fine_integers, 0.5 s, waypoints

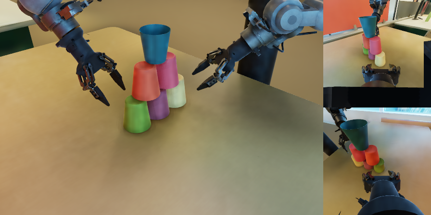R 572 -93 80, -23 57 -79, 93 37 0, 83. L 348 -4 69, 57 -51 -64, -67 -75 0, 89. Camera 946 448 496, -58 -58 -58, -70 71 0
57218,-9340,7982,-14298,-21122,-4891,8270,34799,-374,6866,24302,-9259,11325,8940

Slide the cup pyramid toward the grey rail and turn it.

55106,-4016,1457,-13329,-21635,-4543,8256,39738,-4964,1389,24955,-8182,11598,8940
